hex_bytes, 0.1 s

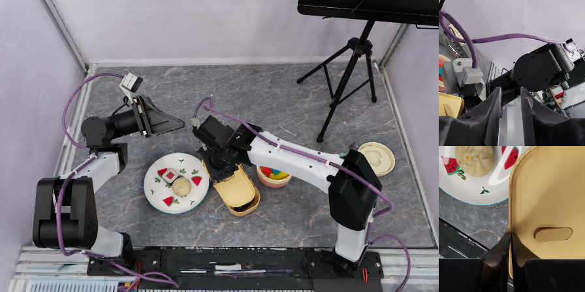R -42 850 378, -37 91 19, 83 23 50, 3. L -119 667 450, 96 -16 23, -2 -85 -53, 21. Camera 969, -3 87 49, 100 3 0

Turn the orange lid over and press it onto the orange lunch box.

7F580380E7FC7F77FEFFF800800800800800800BEC
